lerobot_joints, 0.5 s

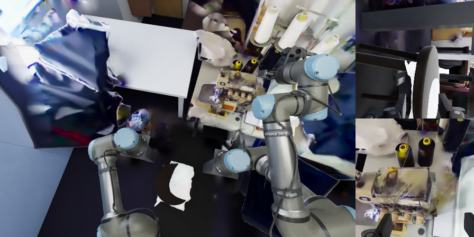R joints -72 -54 -110 -78 84 15, 372 -351 432, 49 2 -87, 2 -100 -1, 88. L joints -241 -176 -51 -112 115 -262, -447 77 -266, 95 7 -31, 31 3 95, 43. Camera -146 -14 1092, 33 7 -94, 20 -98 0
{"right_j1.pos": -72.2, "right_j2.pos": -53.8, "right_j3.pos": -110.4, "right_j4.pos": -78.4, "right_j5.pos": 83.5, "right_j6.pos": 15.1, "right_grip.pos": 100, "left_j1.pos": -240.7, "left_j2.pos": -176.2, "left_j3.pos": -51.0, "left_j4.pos": -112.0, "left_j5.pos": 114.6, "left_j6.pos": -261.8, "left_grip.pos": 49}

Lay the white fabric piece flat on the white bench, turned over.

{"right_j1.pos": -72.2, "right_j2.pos": -53.8, "right_j3.pos": -110.4, "right_j4.pos": -78.4, "right_j5.pos": 83.5, "right_j6.pos": 15.1, "right_grip.pos": 100, "left_j1.pos": -238.9, "left_j2.pos": -173.4, "left_j3.pos": -63.2, "left_j4.pos": -102.2, "left_j5.pos": 116.3, "left_j6.pos": -261.1, "left_grip.pos": 50}
